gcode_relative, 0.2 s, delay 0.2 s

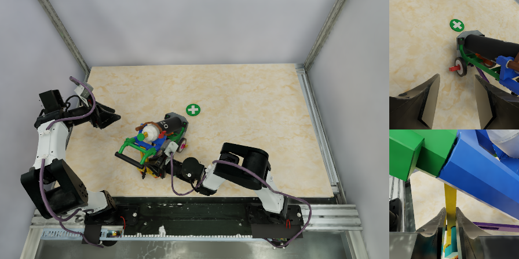R 174 167 116, 39 92 8, 90 -36 -24, 12. L 327 284 220, 57 -77 -28, -71 -64 30, 49. Camera -158 -46 946, 49 4 -87, 1 -100 -4

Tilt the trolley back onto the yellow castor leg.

T1 G91 G1 X12.0 Y-9.0 Z0.1 A-0.1 B-0.5 C1.1 S0.0
T2 G91 G1 X0.0 Y0.0 Z0.0 A0.0 B0.0 C0.0 S49.8
